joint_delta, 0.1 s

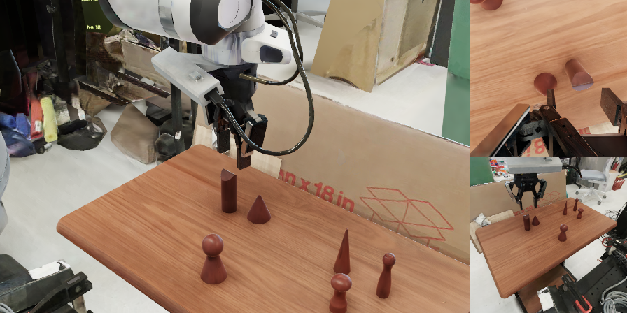R joints 9 31 2 -109 -2 141 24, 629 122 115, 3 2 -100, 21 98 2, 52. Camera 74 -412 580, 62 59 -52, 69 -72 0

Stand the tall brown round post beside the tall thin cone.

R513523493525496483531499
